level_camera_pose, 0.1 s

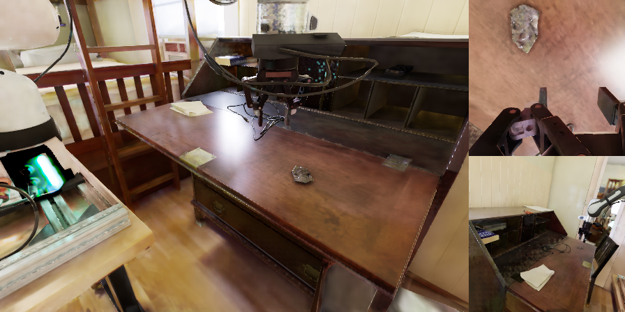R 84 177 481, 1 100 6, -100 1 -5, 56. Camera 274, -1 48 88, 100 2 0
R521544370501600506400501495056

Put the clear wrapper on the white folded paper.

R529546363503600501400503501060
